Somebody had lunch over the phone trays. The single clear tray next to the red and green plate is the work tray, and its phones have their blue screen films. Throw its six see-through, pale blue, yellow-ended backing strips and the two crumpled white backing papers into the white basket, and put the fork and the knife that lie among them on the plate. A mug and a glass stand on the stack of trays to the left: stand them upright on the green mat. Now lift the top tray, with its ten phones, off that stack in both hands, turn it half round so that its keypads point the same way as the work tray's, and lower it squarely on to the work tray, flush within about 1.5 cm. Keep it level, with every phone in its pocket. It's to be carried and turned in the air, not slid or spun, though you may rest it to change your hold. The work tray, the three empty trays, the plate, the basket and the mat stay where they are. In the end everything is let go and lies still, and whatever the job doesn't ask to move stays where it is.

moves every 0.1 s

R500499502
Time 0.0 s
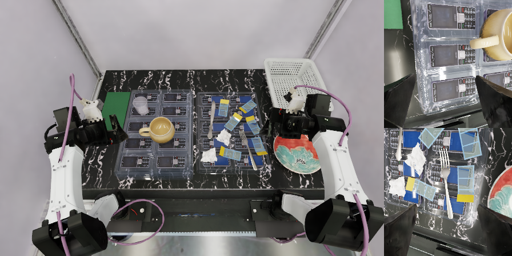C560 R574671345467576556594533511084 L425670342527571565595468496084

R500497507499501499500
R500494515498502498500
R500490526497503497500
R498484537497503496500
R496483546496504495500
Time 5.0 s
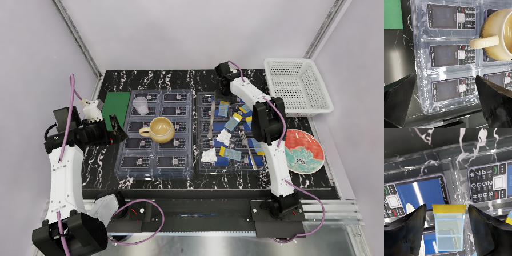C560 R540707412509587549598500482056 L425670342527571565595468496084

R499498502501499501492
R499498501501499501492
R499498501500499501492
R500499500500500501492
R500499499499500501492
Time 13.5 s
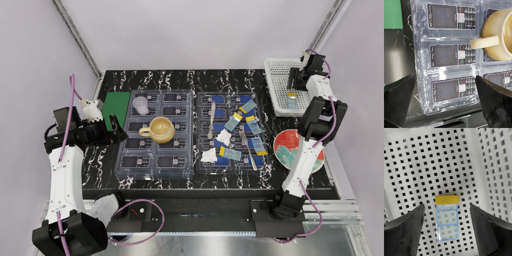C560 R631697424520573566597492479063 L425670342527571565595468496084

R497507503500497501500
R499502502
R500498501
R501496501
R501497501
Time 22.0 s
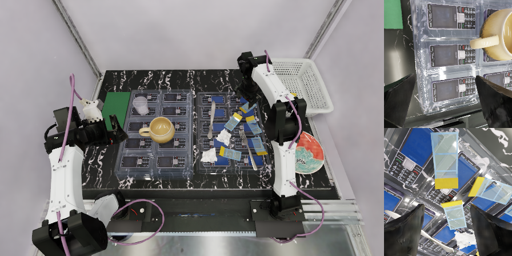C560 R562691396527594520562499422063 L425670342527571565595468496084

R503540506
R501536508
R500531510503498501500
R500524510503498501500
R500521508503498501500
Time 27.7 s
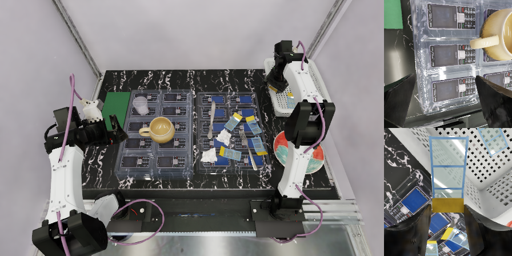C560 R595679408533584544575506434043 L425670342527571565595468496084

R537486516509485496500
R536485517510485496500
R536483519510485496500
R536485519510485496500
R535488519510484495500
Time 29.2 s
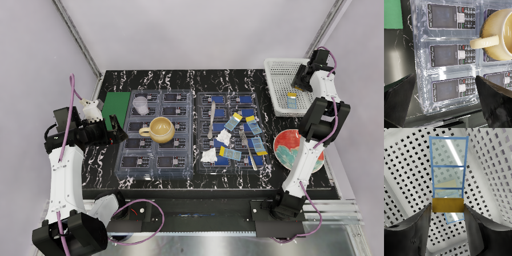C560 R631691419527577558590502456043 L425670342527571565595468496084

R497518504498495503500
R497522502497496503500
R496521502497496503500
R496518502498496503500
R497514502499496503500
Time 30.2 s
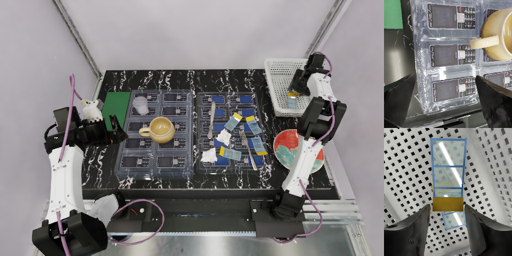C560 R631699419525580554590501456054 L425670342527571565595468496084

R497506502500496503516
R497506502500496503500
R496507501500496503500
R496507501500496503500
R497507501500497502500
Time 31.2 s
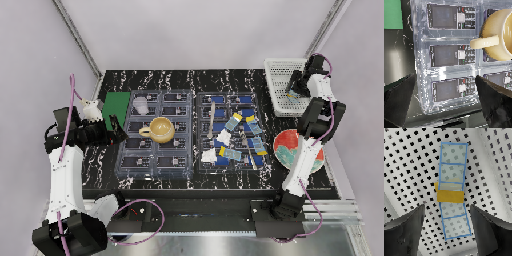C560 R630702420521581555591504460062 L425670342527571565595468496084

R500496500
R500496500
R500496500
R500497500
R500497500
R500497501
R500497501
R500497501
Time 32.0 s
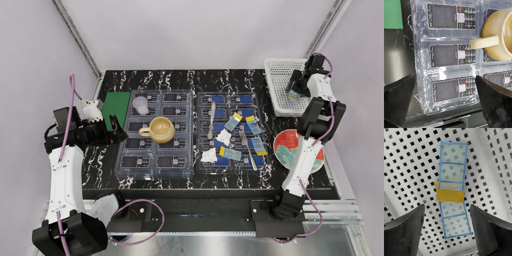C560 R630701420521581555591504460062 L425670342527571565595468496084

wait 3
R500486501503501499500
R500472502506501498500
R500451503510501497500
R501431504513500495500
R496420500516500495500
R492421495516500494500
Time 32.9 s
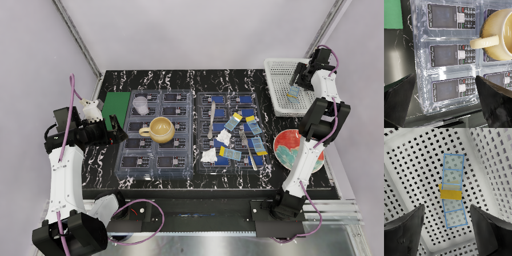C560 R630687420523575562592505460062 L425670342527571565595468496084

R480443485510501497521
R472464480504502499521
R464485477500502500516
R458497476498502501500
R457501473497503501500
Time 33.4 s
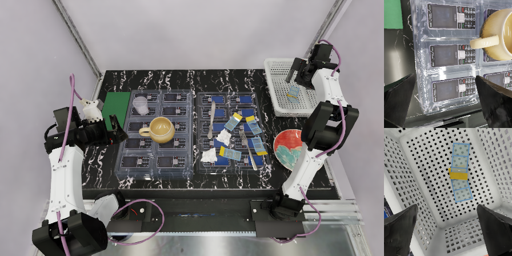C560 R620677411523574563592504461083 L425670342527571565595468496084

R461495474499504501500
R464490474500505500500
R465490474500505500500
R464492473499505501500
R463496471498505501500
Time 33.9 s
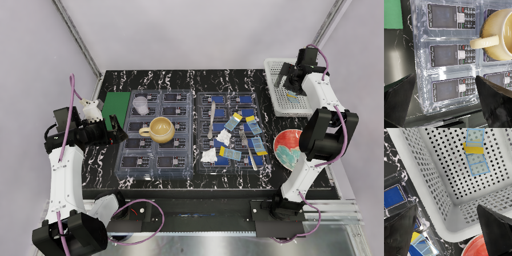C560 R605675402523576561591505460083 L425670342527571565595468496084

R463500468496505501500
R463503466495505501500
R463503465495506501500
R464504465495506501500
R464505464495506501500
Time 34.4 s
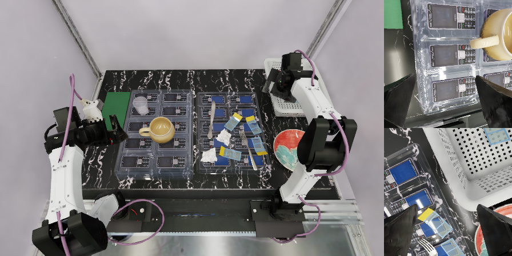C560 R590675392522580556591504458083 L425670342527571565595468496084

R465505464495506501500
R466507464495506501500
R466508464495506501500
R467509463494506500500
R467510463494506500500
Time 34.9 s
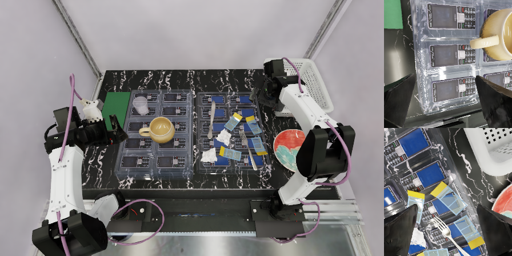C560 R575676382521583552590505457083 L425670342527571565595468496084

R468510463494507500500
R469511462494507500500
R470511462494507500500
R471512462494507500500
R471512462494507499500
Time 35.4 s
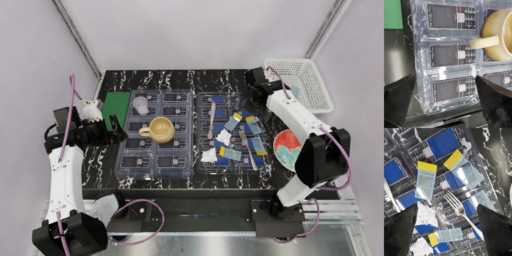C560 R560678371519586547589505455083 L425670342527571565595468496084

R472513462494507499500
R472513462495507499500
R473513461495507499500
R474512462495507499500
R474512463495507498500
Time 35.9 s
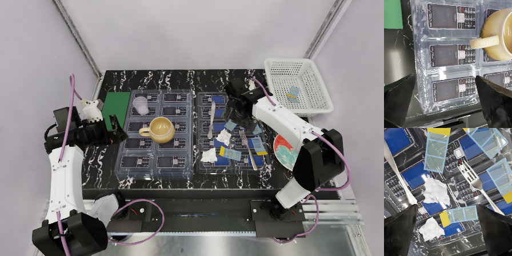C560 R545681360517589542588506453083 L425670342527571565595468496084

R475512463495507498500
R475514463494507498500
R475515464494507497500
R475516465493507497500
R474518466493507496500
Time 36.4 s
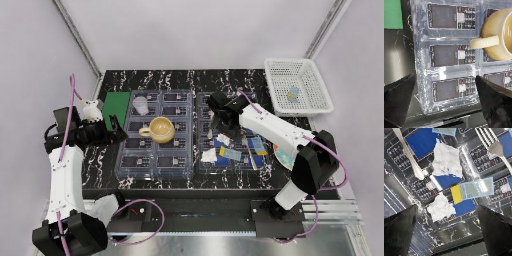C560 R531683348515592537587506451083 L425670342527571565595468496084

R475517469493507496500
R483514476495506497500
R487511479496506497500
R490510481496505497500
R489511481495504497500
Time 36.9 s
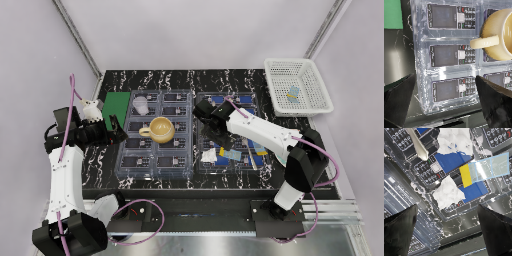C560 R522685342515593534585506448083 L425670342527571565595468496084

R489512481495503497500
R494511484495503497500
R496510485496503496500
R497509487496502496500
R496509486496502496500
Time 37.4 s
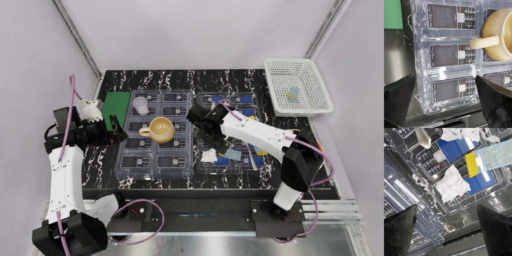C560 R518686339515593533584506446083 L425670342527571565595468496084

R497510486496502496500
R497510486495502496500
R498510487496501496500
R500509489496501496500
R503509490496501496500
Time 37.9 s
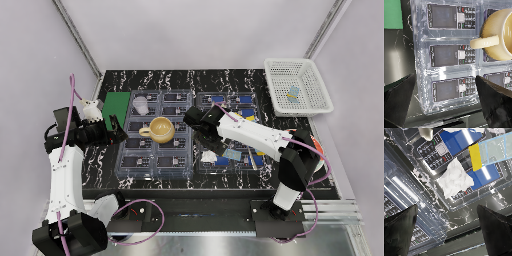C560 R515687337514594532584506446083 L425670342527571565595468496084

R504509491496501496500
R505509492496501495500
R505508492497501495500
R505508493497501496500
R503504494498500497500
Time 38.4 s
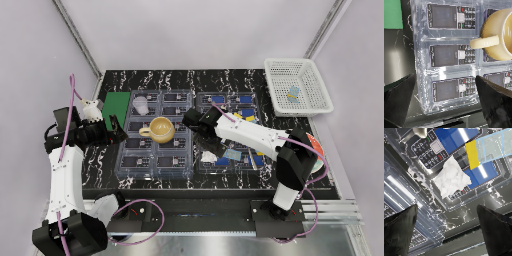C560 R516688336517594529583502445083 L425670342527571565595468496084

R503502497
R503502498
R502501499
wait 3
R502513501
R504524502
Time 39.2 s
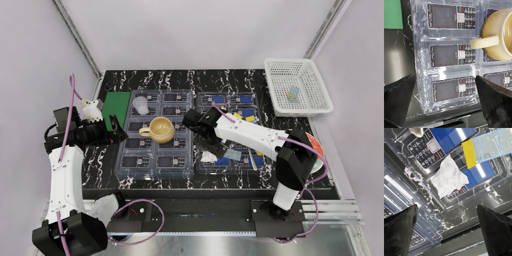C560 R517690335518594528583500445083 L425670342527571565595468496084

R505535503
R503540506
R498537509502500502500
R495533510503500503500
R494525511503500504500
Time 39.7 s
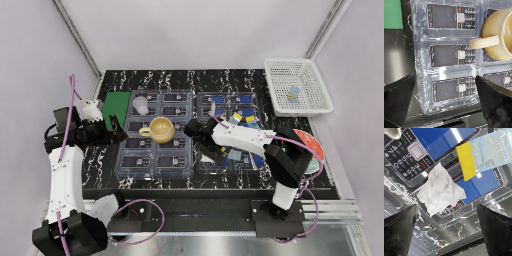C560 R519703333521594526583497445083 L425670342527571565595468496084

R495520510503500504500
R496512509503500503500
R498507508502500502500
R499504507
R500502506
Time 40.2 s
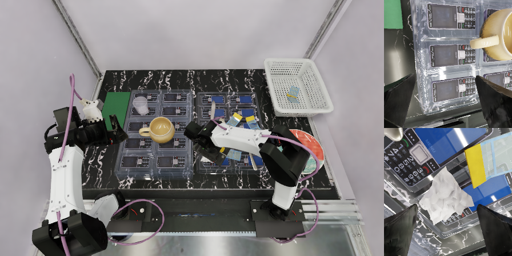C560 R518707334519594527583499445083 L425670342527571565595468496084

R501502505
R501502505
R501501505501500501495
R502501504501499501495
R502501502500499500495
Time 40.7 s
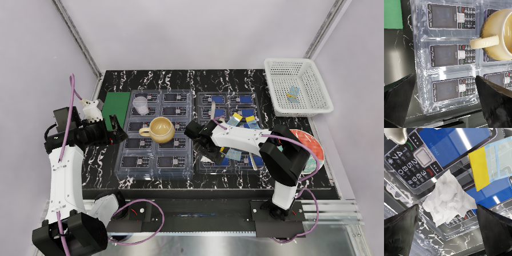C560 R517707335518594528583501445079 L425670342527571565595468496084

R502501500500499500492
R503501499500500499495
R503500499500500499492
R502500500500500500492
R502500500500500500495
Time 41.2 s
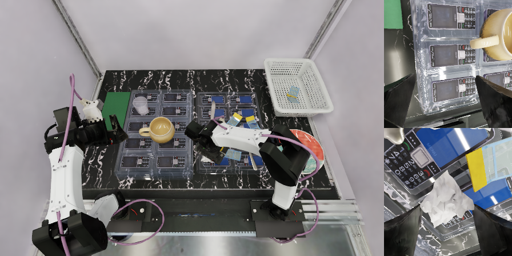C560 R518707335519594528584499446068 L425670342527571565595468496084

R500500501501501500492
R499499501501501501492
R499499502501501501495
R498499503501501501492
R498499503501501501495
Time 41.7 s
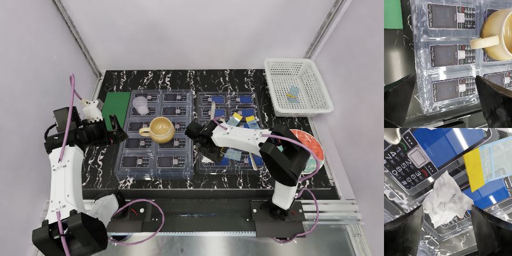C560 R519708335519594527584498446062 L425670342527571565595468496084

R498499502501501501495
R496489504503501504495
R494478505506501507506
R495459504506500507500
R496440503506500507500
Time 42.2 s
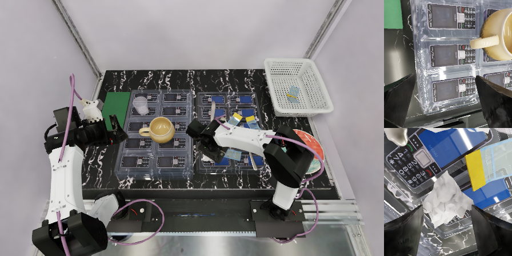C560 R518704336516594530584504445062 L425670342527571565595468496084

R498432500504500505500
R500431498502500503500
R504452495
R508472491498500497500
R509486491497500497500
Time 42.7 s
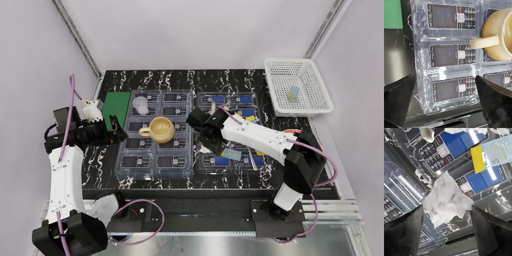C560 R516688337511593534583510445062 L425670342527571565595468496084

R506489493
R503488495
R501488496
R500488497
R499490498
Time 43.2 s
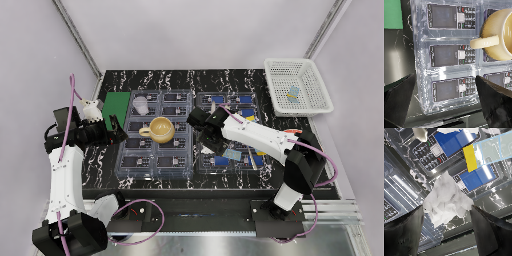C560 R518686336513594532583507445062 L425670342527571565595468496084

R499493498
R499497498
R498499499
R498501499
R498501500
R498501500
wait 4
R510499508501499499500
R521498515502499498500
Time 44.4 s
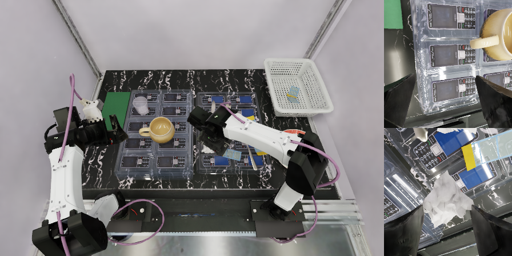C560 R518685336513594532583508445062 L425670342527571565595468496084

R531496522503498498500
R540495528504498497500
R543496528504496496500
R542497528504495494500
R542499528504494494500
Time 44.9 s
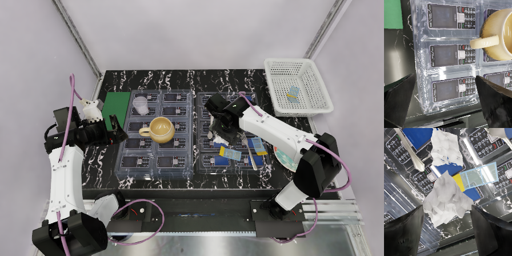C560 R532681346513592536582510444062 L425670342527571565595468496084

R542499529505494493500
R543499529505494493500
R543498530505494493500
R543497530505494493500
R543498530505494493500
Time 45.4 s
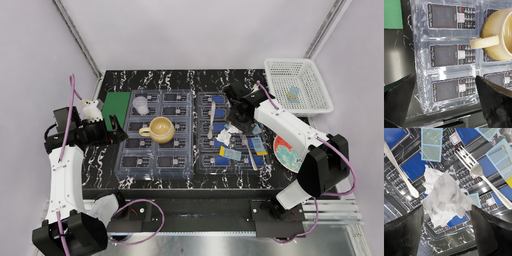C560 R547679357516590540583509445062 L425670342527571565595468496084

R542497530505494493500
R541496530506493494500
R540496531506493494500
R539495532506493495500
R538494533506493495500
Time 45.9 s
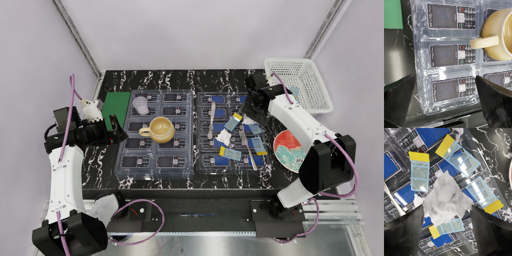C560 R563678366521587544584507447062 L425670342527571565595468496084

R536494535506493496500
R535493537506493496500
R535495539506493496500
R535500539505493496500
R536502539504493496500
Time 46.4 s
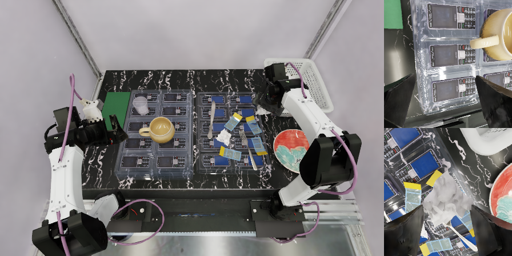C560 R578674376523584549586506449062 L425670342527571565595468496084

R536502539504493497500
R536500540505493497500
R537501540506494497500
R537501540506494497500
R537502540506494496500
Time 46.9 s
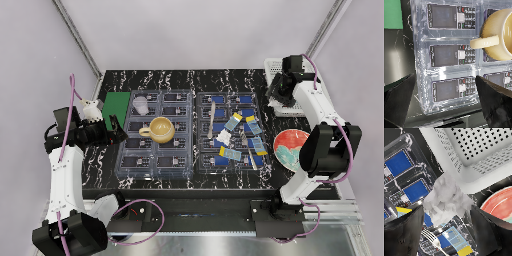C560 R593674387524581553587506451062 L425670342527571565595468496084

R537502540506493496500
R538502540507493496500
R538502540507493496500
R539502541507494496500
R540502541507494496500
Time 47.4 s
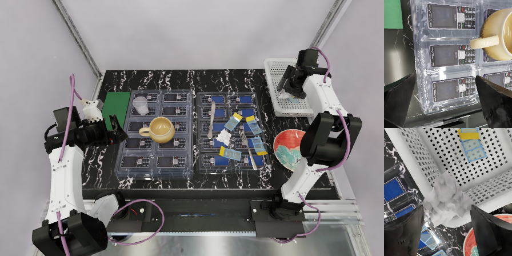C560 R607673398526578558588506453062 L425670342527571565595468496084

R539502541507494496500
R540503540506494496500
R540507539507494496500
R539511539507494496500
R536522534504494497500
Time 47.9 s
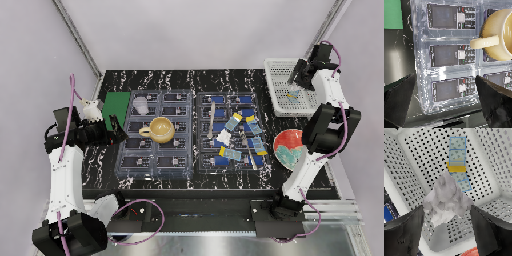C560 R622675409527574562589505455062 L425670342527571565595468496084

R533529533502494498500
R525538527498495500500
R518543521496495501500
R511535514496496501500
R506533508495496501500
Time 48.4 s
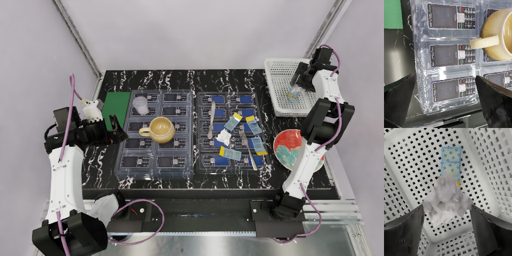C560 R629687416525577559590504457062 L425670342527571565595468496084

R504529505496497501500
R505527505496497501500
R504528504496497501500
R504525504497497501500
R504523502497498501500
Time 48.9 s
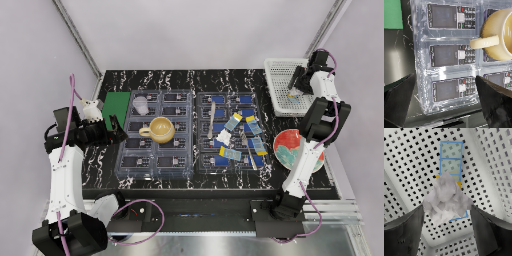C560 R629693417523580556590503457062 L425670342527571565595468496084

R504520502498498501500
R504521503498498501500
R504522503498498501500
R504523503498498501500
R504520503498498501500
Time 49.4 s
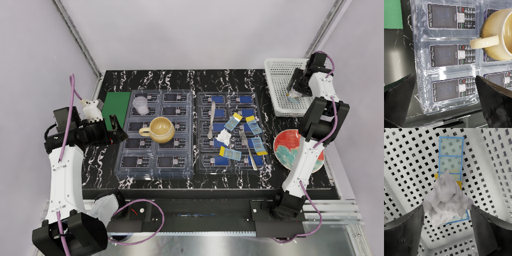C560 R629697416523581554590503457062 L425670342527571565595468496084

R504516503499498501520
R504513504500498501520
R504511503500498500516
R505511503
R505511503
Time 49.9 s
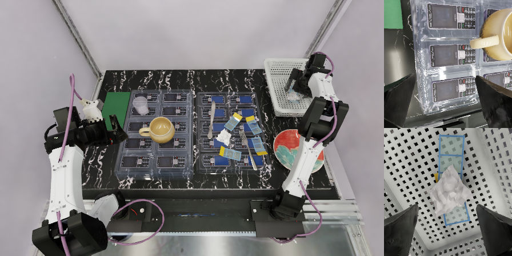C560 R629698416522582553591503458081 L425670342527571565595468496084

R505510503
R504507504
R502502505
R501496505
R500494505
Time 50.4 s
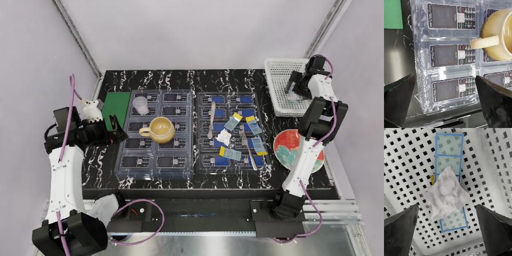C560 R630701417521582553591503459081 L425670342527571565595468496084

R500495503
R499497501
R499499500
R498500499
R498500499
R498500499
R498499499
R499500499
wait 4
R500487499502500500500
R500474500504500499500
R500454501508500497500
R500435502512500496500
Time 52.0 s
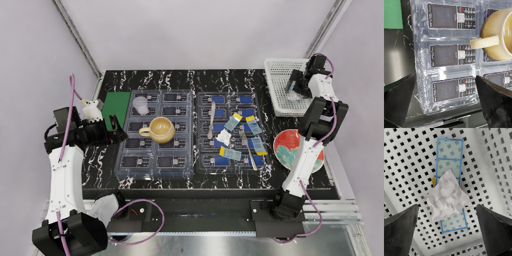C560 R631698418522581555591503459081 L425670342527571565595468496084

R499419500515500495500
R497413497516500495500
R485432489510496496495
R475454484504492498495
R465479478496488499495
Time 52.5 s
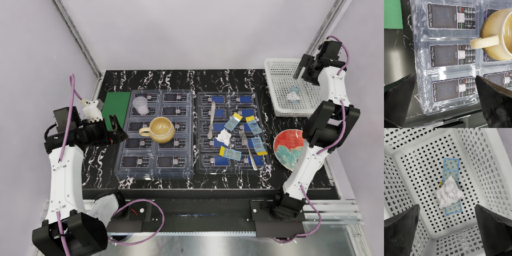C560 R629673416525570567592504461077 L425670342527571565595468496084

R456494477492485500492
R451500474489483500495
R451499472489483500492
R453495471490483500495
R454493470490484500500
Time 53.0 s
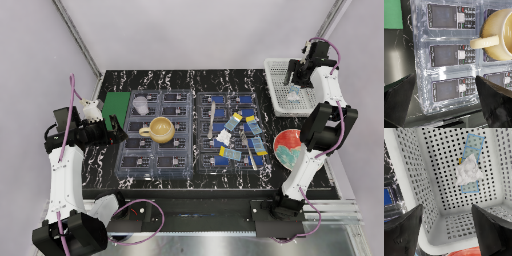C560 R614674409513578561597501478067 L425670342527571565595468496084

R455493469490484500500
R454496469490483500500
R454499468489483501500
R455501467488483501500
R455503467488482501500
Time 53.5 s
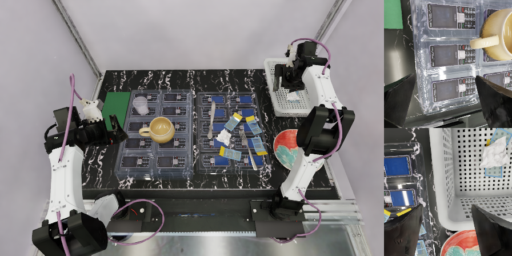C560 R598674401503584554600499496067 L425670342527571565595468496084

R455506466487482501500
R456509466488482501500
R457510466488483500500
R459513467490485500500
R462513469492487499500
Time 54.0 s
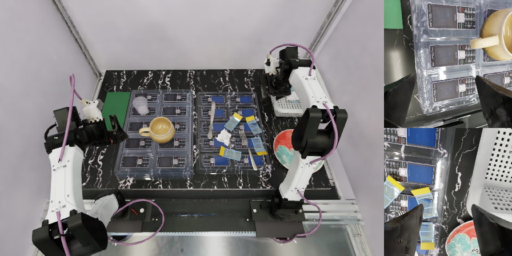C560 R583679392494591542599500515067 L425670342527571565595468496084

R473508476495491500500
R478507481496493499500
R483507486498494499500
R483509486498494499500
R484508488499494499500
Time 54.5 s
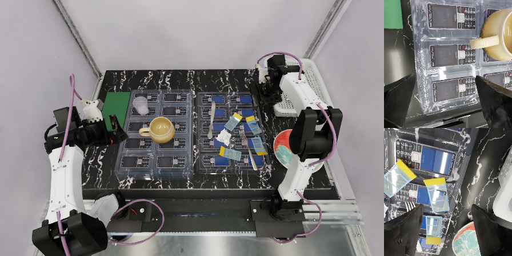C560 R575685386491593534597501523067 L425670342527571565595468496084

R487505491500495499500
R490502494501496499500
R492500494501496499500
R492500494501496499500
R492501493500496499500
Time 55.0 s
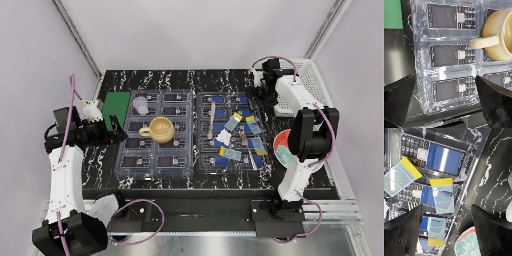C560 R572688384490594533597501526067 L425670342527571565595468496084

R492501493500496499500
R493500494500497499500
R495499495
R496497495
R497497495
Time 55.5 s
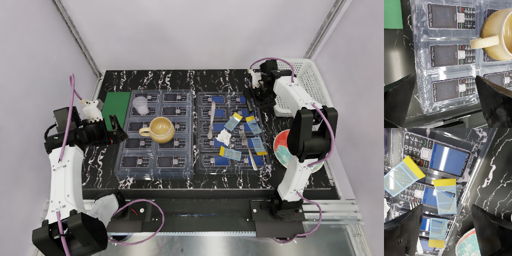C560 R571689384490594532596501528067 L425670342527571565595468496084

R498497495
R498497495
R498497496
R499496497
R500497498
hold
